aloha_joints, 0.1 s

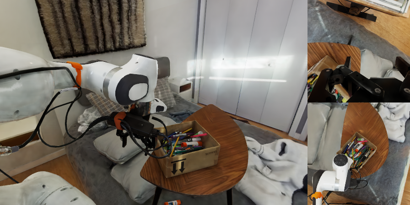R joints 2 -46 -6 -153 2 101 -15, 281 4 132, -14 9 -99, -24 96 13, 83. Camera -58 -335 566, 72 53 -45, 58 -82 -3
[0.041, -0.800, -0.097, -2.666, 0.041, 1.763, -0.262, 1.00]

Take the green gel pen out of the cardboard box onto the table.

[-0.015, -0.684, -0.090, -2.557, 0.025, 1.773, -0.139, 0.81]
